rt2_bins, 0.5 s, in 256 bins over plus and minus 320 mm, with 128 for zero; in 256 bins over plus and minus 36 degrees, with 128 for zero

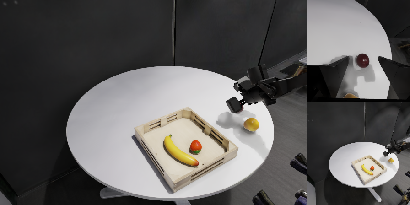R 601 -186 87, 67 -35 -66, -21 -94 28, 73. Camera 215 545 600, 68 -46 -57, -58 -81 -4

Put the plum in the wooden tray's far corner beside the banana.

0 129 124 117 128 128 128 37
